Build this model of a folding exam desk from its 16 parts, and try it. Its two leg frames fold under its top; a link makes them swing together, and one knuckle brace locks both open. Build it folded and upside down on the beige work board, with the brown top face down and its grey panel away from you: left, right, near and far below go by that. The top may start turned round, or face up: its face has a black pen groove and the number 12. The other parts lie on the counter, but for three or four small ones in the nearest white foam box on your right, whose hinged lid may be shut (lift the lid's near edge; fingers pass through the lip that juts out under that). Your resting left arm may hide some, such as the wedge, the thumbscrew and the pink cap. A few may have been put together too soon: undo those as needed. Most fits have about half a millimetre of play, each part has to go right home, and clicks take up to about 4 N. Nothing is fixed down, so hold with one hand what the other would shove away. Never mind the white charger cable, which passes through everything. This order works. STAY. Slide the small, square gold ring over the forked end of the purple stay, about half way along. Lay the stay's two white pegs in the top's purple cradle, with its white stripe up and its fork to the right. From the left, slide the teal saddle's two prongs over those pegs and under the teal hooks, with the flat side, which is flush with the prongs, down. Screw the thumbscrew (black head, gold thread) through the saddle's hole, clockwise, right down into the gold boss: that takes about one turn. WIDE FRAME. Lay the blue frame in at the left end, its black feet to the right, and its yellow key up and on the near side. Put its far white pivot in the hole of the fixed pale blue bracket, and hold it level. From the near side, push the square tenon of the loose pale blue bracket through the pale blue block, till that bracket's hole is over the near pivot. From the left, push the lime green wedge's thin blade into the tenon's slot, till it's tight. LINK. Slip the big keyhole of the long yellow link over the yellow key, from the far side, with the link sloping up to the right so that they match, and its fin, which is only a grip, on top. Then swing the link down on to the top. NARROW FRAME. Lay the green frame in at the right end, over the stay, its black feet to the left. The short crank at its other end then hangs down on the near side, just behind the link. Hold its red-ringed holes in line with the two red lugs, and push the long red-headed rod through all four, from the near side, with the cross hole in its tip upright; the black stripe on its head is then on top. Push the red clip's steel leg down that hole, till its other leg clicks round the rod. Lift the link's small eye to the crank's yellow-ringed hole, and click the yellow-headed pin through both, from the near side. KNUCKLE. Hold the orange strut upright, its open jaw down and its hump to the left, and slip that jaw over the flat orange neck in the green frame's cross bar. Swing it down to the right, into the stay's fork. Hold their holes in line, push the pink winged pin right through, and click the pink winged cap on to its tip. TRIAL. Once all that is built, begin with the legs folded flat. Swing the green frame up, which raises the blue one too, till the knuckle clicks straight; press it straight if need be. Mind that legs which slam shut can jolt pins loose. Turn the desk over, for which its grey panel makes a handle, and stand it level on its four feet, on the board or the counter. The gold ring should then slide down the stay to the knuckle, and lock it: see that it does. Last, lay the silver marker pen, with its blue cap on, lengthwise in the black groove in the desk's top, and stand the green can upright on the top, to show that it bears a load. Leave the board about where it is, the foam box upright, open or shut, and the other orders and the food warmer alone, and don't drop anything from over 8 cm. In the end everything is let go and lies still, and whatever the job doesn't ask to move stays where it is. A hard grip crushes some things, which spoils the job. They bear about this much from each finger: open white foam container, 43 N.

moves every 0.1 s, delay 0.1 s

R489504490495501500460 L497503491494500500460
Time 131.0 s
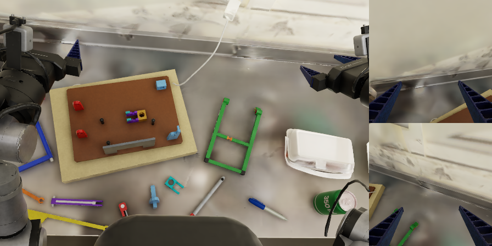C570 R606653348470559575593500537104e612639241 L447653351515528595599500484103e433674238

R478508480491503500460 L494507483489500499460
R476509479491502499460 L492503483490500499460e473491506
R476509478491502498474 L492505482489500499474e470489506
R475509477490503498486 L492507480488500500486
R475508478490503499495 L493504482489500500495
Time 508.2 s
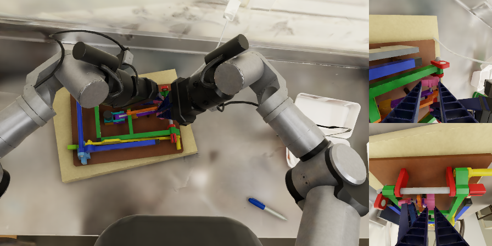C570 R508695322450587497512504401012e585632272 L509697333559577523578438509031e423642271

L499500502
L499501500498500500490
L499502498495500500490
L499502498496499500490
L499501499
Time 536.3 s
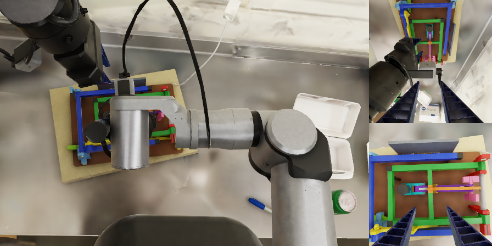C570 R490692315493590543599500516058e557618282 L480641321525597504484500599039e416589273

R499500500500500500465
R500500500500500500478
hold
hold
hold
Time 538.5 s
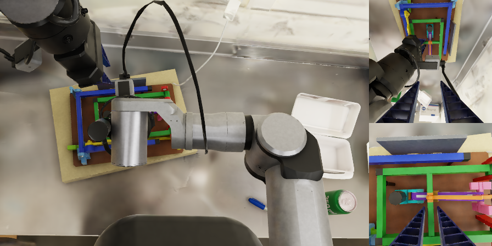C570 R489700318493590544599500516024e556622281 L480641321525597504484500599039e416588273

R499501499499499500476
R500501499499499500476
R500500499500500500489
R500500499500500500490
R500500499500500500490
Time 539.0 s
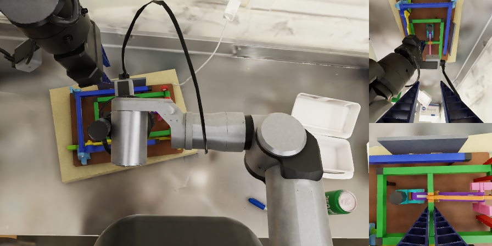C570 R489700318493590544599500516010e557622281 L480641321525597504484500599039e416588273

R500500499500500500490
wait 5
R500492500498500508490
R500484500497500516490
R502481501496500519490
R503482500496500519490
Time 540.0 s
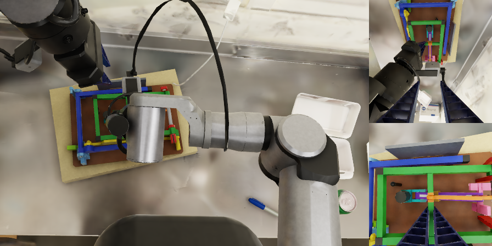C570 R489695318476588541597519516010e568622279 L480641321525597504484500599039e416588273

R504481501496500519490
R505481501496500518490
R507482502496501519490
R508482502497501519490e538512480
R509483503497500519490
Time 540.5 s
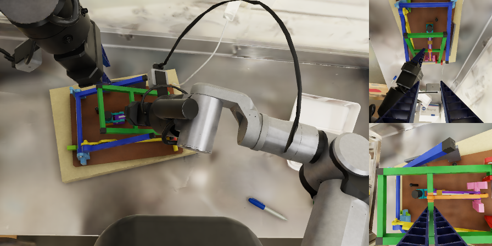C570 R492685319444575535583555514010e591625270 L480641321525597504484500599039e416588273

R510483503496500519490
R512484504496501519490
R513485505496501519490
R515486506496501519490
R516487507496502518490
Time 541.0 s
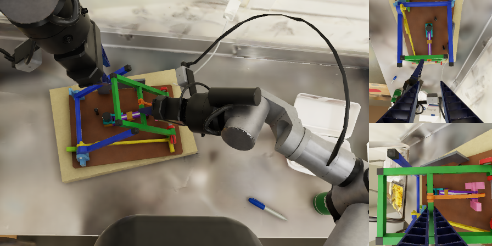C570 R497678319423556531561578511010e603631259 L480641321525597504484500599039e416588273

R517489507496502519490
R518489508497502519490
R519491508496502519490
R519492508496502519490
R520494508496502519490
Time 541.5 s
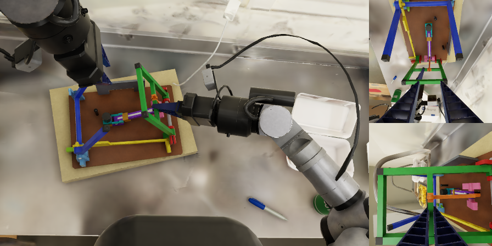C570 R505672320408528529531595506010e605643248 L480641321525597504484500599039e416588273

R520495508496502519490
R513498506497502511490
R512499506497501509490
R513498505498500511490
R514499506497501511490
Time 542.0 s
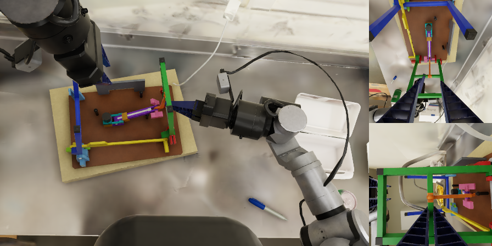C570 R513670321404504528505600501010e599654244 L480641321525597504484500599039e416588273

R509500505498502506490
R507500504499501505490
R508500504499501507490
R509500504499501507490
R508500504499501507490
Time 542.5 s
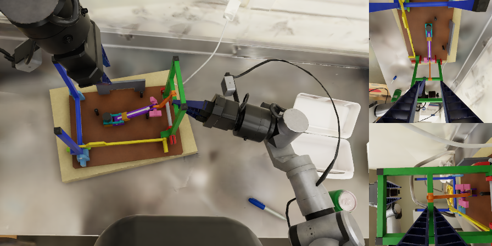C570 R516670322404494528494600499010e596657244 L480641321525597504484500599039e416588273

R508500504498501507490
R507500504499501505490
R504500503
R502500503
R501500503
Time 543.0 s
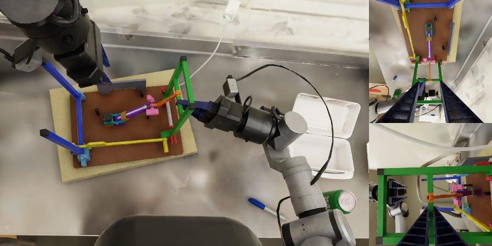C570 R518670322405488529487599498010e593659245 L480641321525597504484500599039e416588273

R501500503
R501500502
hold
hold
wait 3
L504514501500500499490
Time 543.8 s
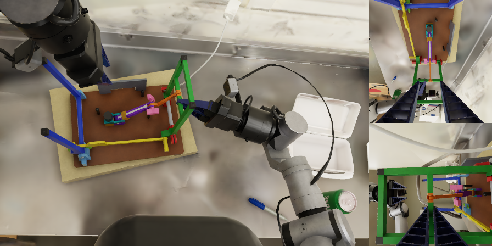C570 R518670323405488529487599498010e593659245 L481642322526597505484500599038e416590273

L508529501500500499490
L506533499499500500493
L508532499
L509534500
L508532498
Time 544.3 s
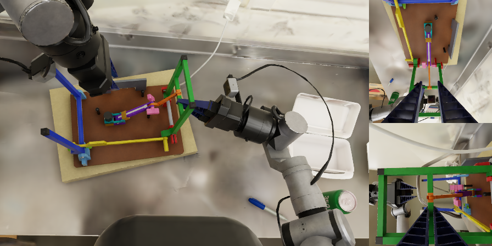C570 R518670323405488529487599498010e593659245 L484657322527596505484500599030e416595275

L508532499
L509534500
L508532498
L508532498
L509532499
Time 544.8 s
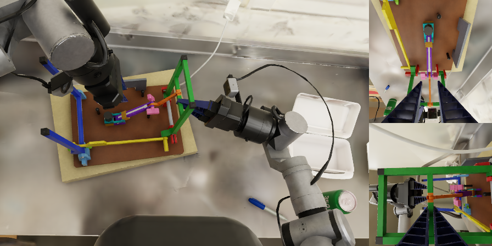C570 R518670323405488529487599498010e593659245 L488671323527596505484499599030e417601277

L508530498
L505518499
L503515500e503513502
L504515501e503513502
L505515499
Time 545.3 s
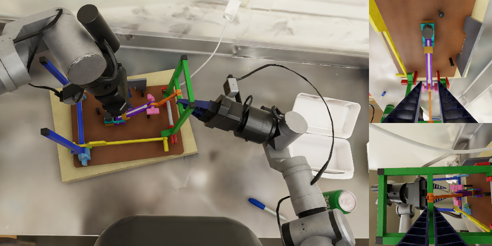C570 R518670323405488529487599498010e593659245 L491682322526596504484500599030e419607278

L504512500
L503511499
L503509499
L502508500
L502509500
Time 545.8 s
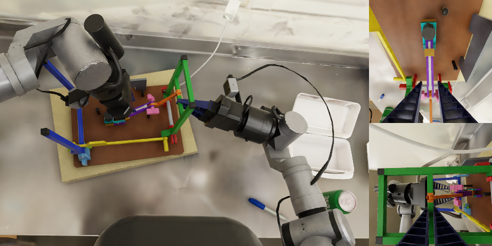C570 R518670323405488529487599498010e593659245 L492686323526596504484500599030e420610279

L502509500
L502506499
L501503499
L501502499
L501502499
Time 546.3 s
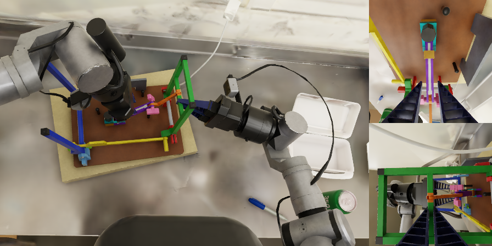C570 R518670323405488529487599498010e593659245 L493689323526596504484500599030e421611279

hold
hold
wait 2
L502507501
L503513501
L503514500
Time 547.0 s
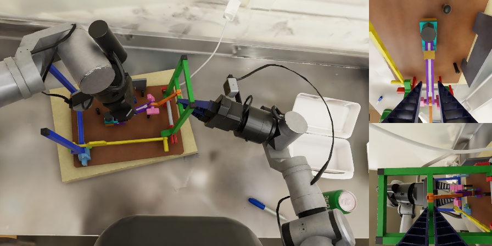C570 R518670323405488529487599498010e593659245 L494692323526596504484500599030e422613279

L502509501
L502507501
L501507501
L501508500
L501507501
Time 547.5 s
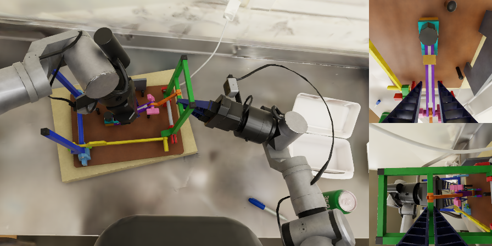C570 R518670323405488529487599498010e593659245 L495696323526596504484500599030e423615280

L501506500
L501504500
L501504500
L501503501
hold
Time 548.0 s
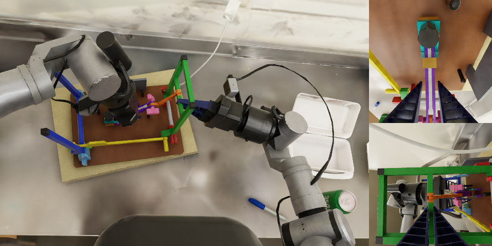C570 R518670323405488529487599498010e593659245 L495698323526596504484500599030e424616280

hold
hold
hold
L500500500500500500470
L500500500500500500470
L500500500500500500484
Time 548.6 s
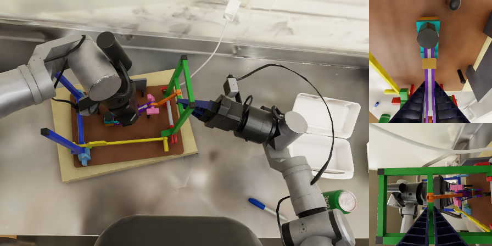C570 R518670323405488529487599498010e593659245 L495698323526596504484500599014e424616280

L500500500500500500486
L500500500500500500485
L500500500500500500485
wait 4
L498497500
L496495499
L496495499
L495494499
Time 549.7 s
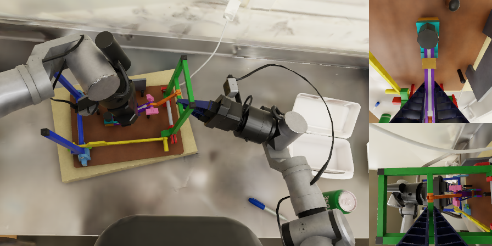C570 R518670323405488529487599498010e593659245 L495697323527596504484500599015e424616280

L494493500
L500500500
R502501501 L500500500
R502501501
L499498499
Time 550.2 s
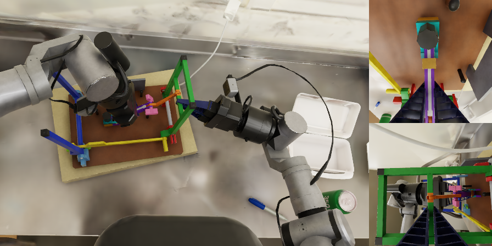C570 R518670323405488529487599498010e593659245 L494697322526596504484500599015e423616279

L499498500
L499498500
R501500501500500500516 L499498500
R501500501500500500516 L499498500
R500500500500500500513
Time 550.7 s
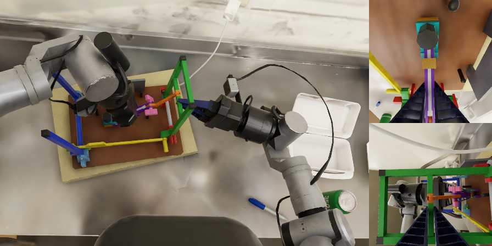C570 R519670323405488530487599498023e593659245 L494697322526597504484501599015e423615279

R498500498 L501498501
R498500498
R498500498
R499500499
hold
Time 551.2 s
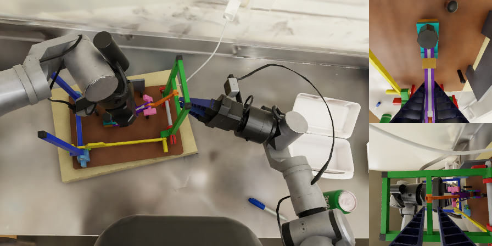C570 R518670323405488529487599499025e594658244 L494697322526596504484500599015e423615279

hold
R512502496
R525503493
R532505494499500497500
R529505495500499495500
R523504498500497489500 L498493499500501495490
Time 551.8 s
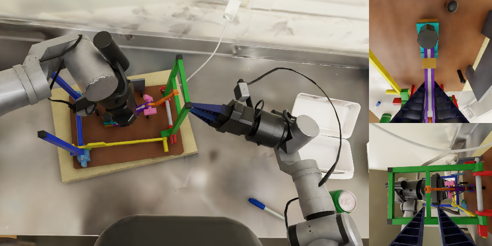C570 R528671319404491528490599498025e597656244 L494697322526596504484500599015e421615279

R519505500499496484500 L497487498501502491490
R508504500500494483500 L495486499502502491490
R499510498500493484500 L498487497502503491490
R492510497500492485500 L498487497501504491490
R489510498500492484500 L498488497501505492490
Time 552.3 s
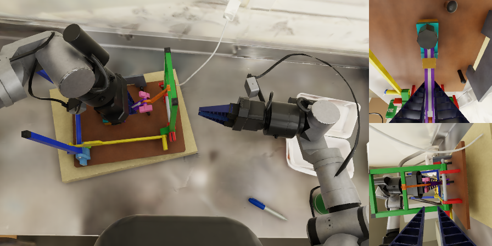C570 R532676318403519517519598496025e603647248 L493689321542591504490500599015e414615275

R488508498500492485500 L498489498501505492490
R489506498500492487500 L499491499500505493490
R492505499499494491500 L499494500500503495490
R497501500500497496500 L499495500500503496490
L499494499500504495490
